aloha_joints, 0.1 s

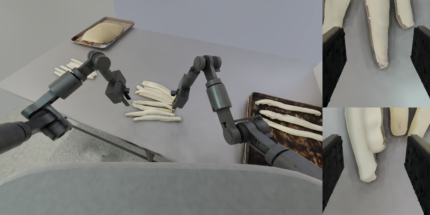R joints 151 -103 -96 -49 12 103 -60, 572 -68 145, 6 25 -97, 98 -21 0, 40. L joints -135 -83 138 -76 -47 93 45, 593 219 147, 0 -25 -97, -100 0 0, 41. Torso joints 428. Base. Camera 63 -2 808, 59 2 -81, 1 -100 -1
[-2.357, -1.451, 2.402, -1.319, -0.819, 1.615, 0.778, 0.44, 2.631, -1.799, -1.673, -0.850, 0.216, 1.796, -1.045, 0.42, 0.428, 0.000, 0.000, 0.000]

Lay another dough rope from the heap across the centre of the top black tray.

[-2.357, -1.451, 2.402, -1.319, -0.819, 1.615, 0.778, 0.44, 2.631, -1.799, -1.672, -0.850, 0.216, 1.796, -1.046, 0.42, 0.428, 0.001, 0.010, 0.016]
